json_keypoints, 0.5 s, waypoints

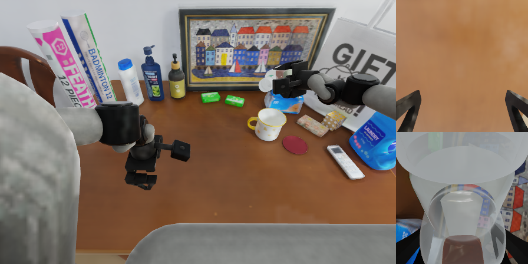R 665 -211 207, 77 48 -41, 39 16 91, 62. L 348 189 115, -1 1 -100, -100 -1 1, 89. Base. Camera 62 59 566, 69 0 -72, 0 -100 0
{"right": {"points": [572.3, -268.3, 256.3, 649.1, -216.9, 169.5, 680.9, -204.2, 243.7]}, "left": {"points": [348.8, 187.2, 234.7, 293.3, 188.2, 115.1, 402.5, 189.1, 114.3]}, "base": [0.0, 0.0, 0.000]}

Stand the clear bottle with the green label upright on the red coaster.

{"right": {"points": [567.0, -298.0, 241.3, 655.8, -247.8, 174.9, 668.1, -236.7, 212.4]}, "left": {"points": [348.8, 187.3, 234.7, 293.2, 188.2, 115.1, 402.5, 189.3, 114.3]}, "base": [0.0, -0.1, 0.000]}
